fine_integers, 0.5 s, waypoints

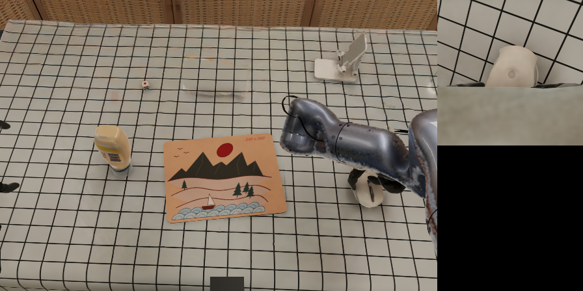R 378 -292 47, 11 22 -97, 34 -93 -17, 59, tips -17 90 124, -32 138 142, -36 80 97, -44 81 71, -62 81 66. L 343 412 179, 55 -36 -75, 83 16 54, 98, tips 4 71 140, 17 157 145, 22 76 85, 36 80 71, 53 80 66. Camera -23 2 845, 52 3 -85, 4 -100 -1
37788,-29198,4698,-28914,-4843,-2096,5876,-1711,9024,12448,-3181,13847,14171,-3601,7978,9696,-4388,8136,7142,-6197,8119,6611,34342,41164,17877,16762,17551,1706,9828,416,7102,14045,1656,15657,14528,2206,7624,8477,3572,7953,7061,5342,7971,6582

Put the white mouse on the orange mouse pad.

37859,-29369,6145,-28947,-4781,-2137,4730,-1722,8991,12482,-3181,13846,14171,-3601,7978,9696,-4388,8136,7142,-6198,8119,6614,34352,41167,17879,16743,17559,1688,10300,412,7172,14015,1661,15621,14537,2206,7624,8475,3572,7953,7061,5342,7971,6582
